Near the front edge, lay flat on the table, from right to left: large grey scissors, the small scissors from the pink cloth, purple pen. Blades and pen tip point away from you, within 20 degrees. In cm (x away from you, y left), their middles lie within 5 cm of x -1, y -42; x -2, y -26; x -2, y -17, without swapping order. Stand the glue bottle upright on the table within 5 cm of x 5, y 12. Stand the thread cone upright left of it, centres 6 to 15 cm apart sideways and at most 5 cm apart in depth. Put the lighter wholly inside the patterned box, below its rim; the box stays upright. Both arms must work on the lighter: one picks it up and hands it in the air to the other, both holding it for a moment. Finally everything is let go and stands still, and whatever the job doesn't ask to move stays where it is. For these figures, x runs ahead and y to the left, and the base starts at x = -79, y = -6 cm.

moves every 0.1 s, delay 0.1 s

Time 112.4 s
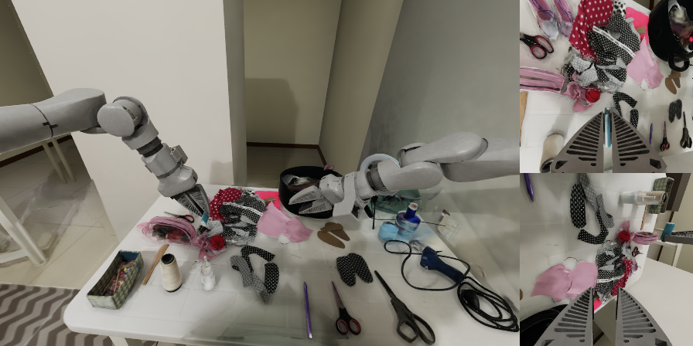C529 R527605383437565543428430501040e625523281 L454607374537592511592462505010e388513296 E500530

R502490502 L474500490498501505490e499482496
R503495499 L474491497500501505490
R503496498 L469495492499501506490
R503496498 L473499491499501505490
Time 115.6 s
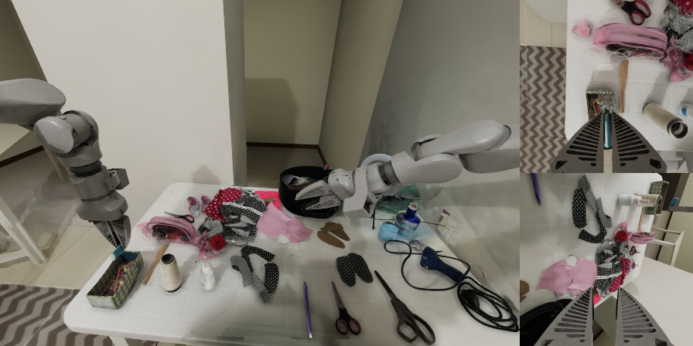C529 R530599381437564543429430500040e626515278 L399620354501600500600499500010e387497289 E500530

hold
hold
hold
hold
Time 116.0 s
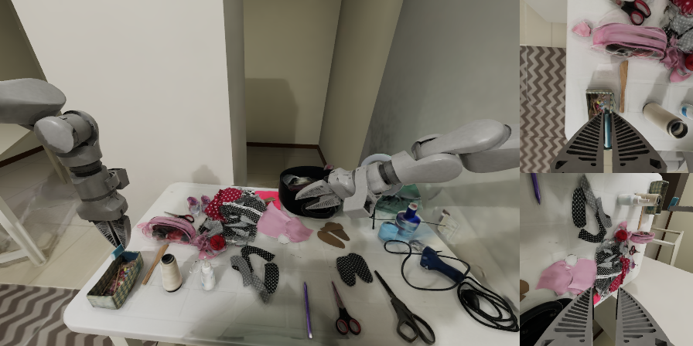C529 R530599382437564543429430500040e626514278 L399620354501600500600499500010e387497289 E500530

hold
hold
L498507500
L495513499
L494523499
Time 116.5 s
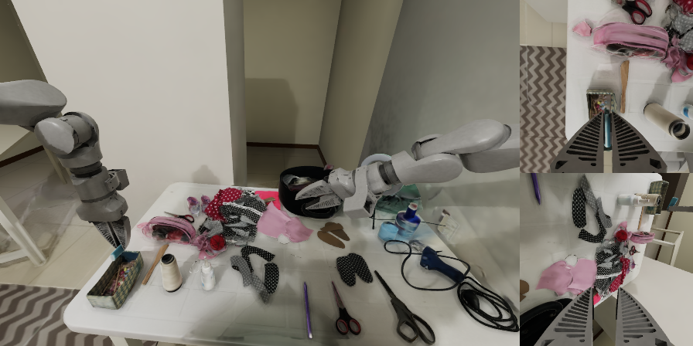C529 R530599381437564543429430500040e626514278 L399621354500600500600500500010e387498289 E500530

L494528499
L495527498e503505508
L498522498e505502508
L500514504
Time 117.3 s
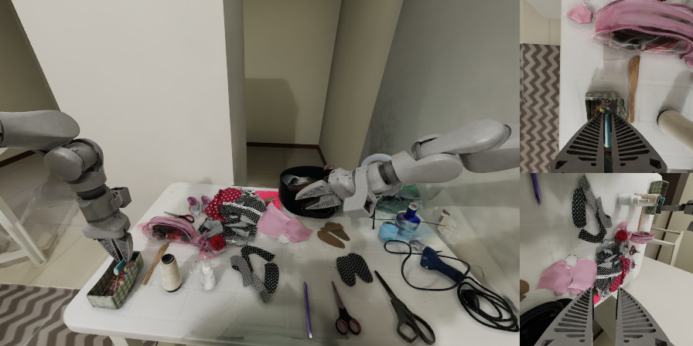C529 R530599381437564543429430501040e626514278 L396636354501600500600499501010e389502293 E500530

L500505500e505496505
L500504500e505495505
L501501505
L501504503
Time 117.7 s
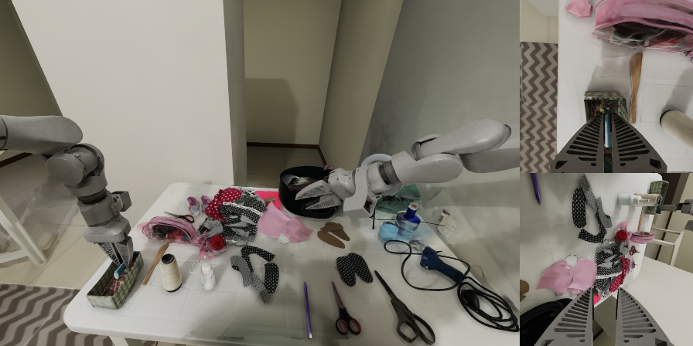C529 R530599381437564543429430501040e626514278 L396638354501600500600499501010e390502294 E500530

L500506500
L500505499
L500502500
L500501500
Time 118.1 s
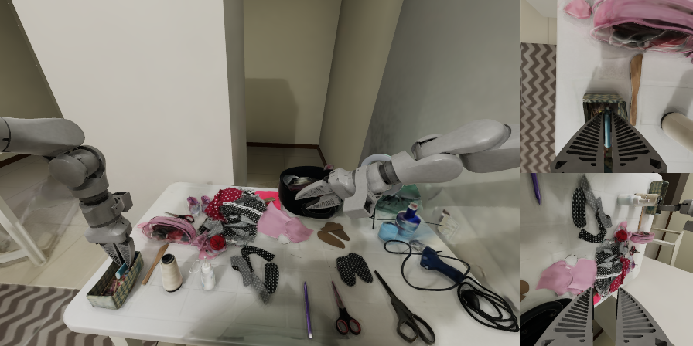C529 R530599381437564543429430501040e626514278 L396640354501600500600499501010e390502295 E500530

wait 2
L500501500500500500514
L500501500500500500509
L500500500500500500507
hold
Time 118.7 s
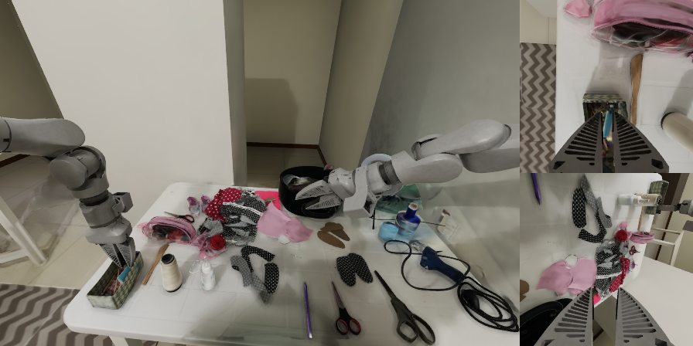C529 R530599381437564543429430501040e626514278 L396640354501600500600499501017e390502295 E500530

hold
hold
hold
hold
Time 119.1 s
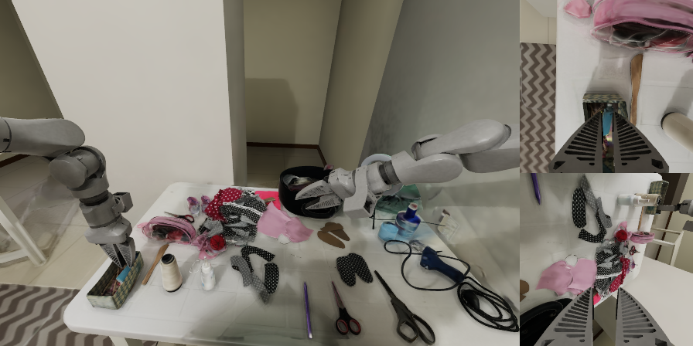C529 R530599381437564543429430501040e626514278 L396640354501600500600499501017e390502295 E500530

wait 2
L500494500
L500487500
L500481499
L501480498
L501468498
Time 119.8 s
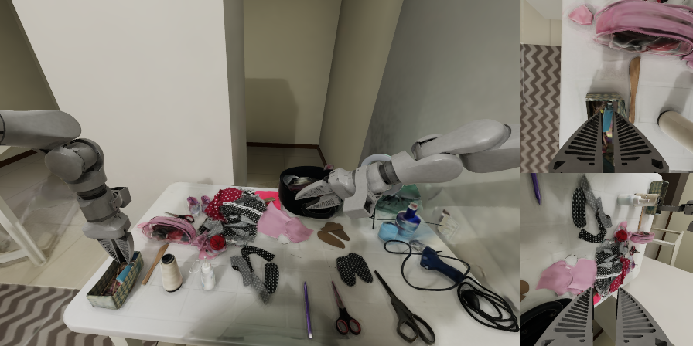C529 R530599381437564543429430501040e626514278 L396635354500600500600500501017e390499293 E500530

L501457499
L500449501e505473490
L499446501e508470491
L500453505
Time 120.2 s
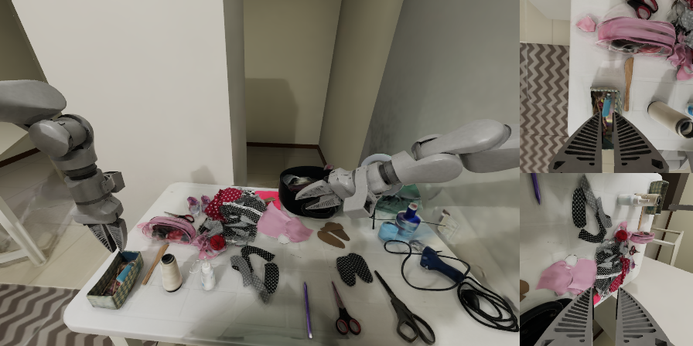C529 R530599381437564543429430501040e626514278 L397616353501600499600499501017e390492290 E500530

L499465504
L499483500
L500494500
hold
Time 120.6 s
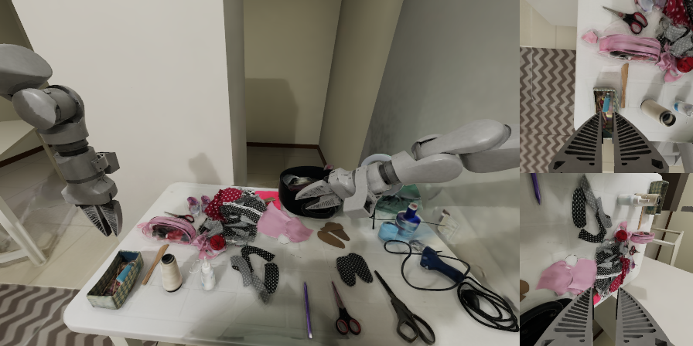C529 R530599381437564543429430501040e626514278 L396607354501600500600499501017e392486288 E500530

hold
hold
hold
hold
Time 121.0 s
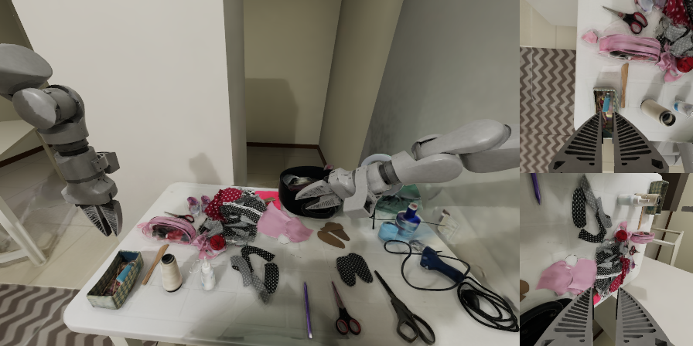C529 R530599381437564543429430501040e626514278 L397607354501600500600499501017e392486288 E500530

hold
hold
hold
hold
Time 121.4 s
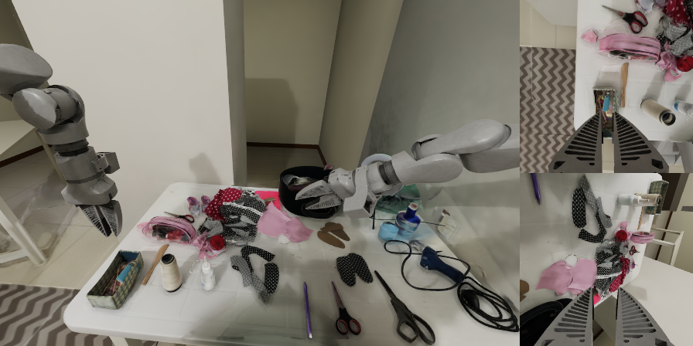C529 R530599381437564543429430501040e626514278 L397607354501600500600499501017e392486288 E500530

hold
hold
hold
hold
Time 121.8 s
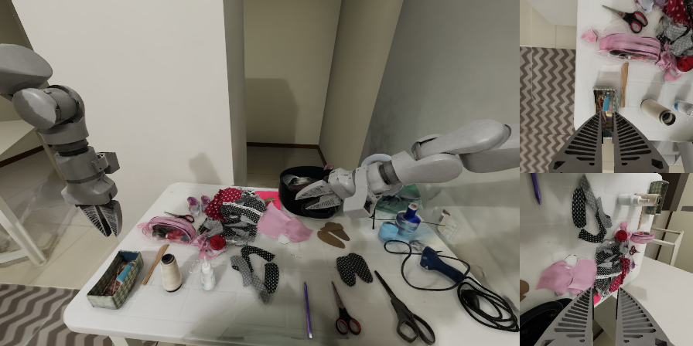C529 R530599381437564543429430501040e626514278 L397607354501600500600499501017e392486288 E500530

done
